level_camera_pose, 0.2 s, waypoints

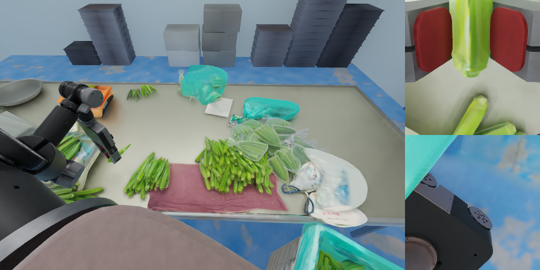R 559 796 -239, 0 100 0, 13 0 -99, 106. L -459 746 505, -4 100 2, 81 4 -58, 18. Base. Head 30 48. Camera 862, -1 74 67, 100 1 0
R640699190500600500513500401106 L385687376496600502581504442018 B500500500 E500500

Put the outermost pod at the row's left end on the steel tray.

R640699190500600500512500401106 L375680378490599505583511445018
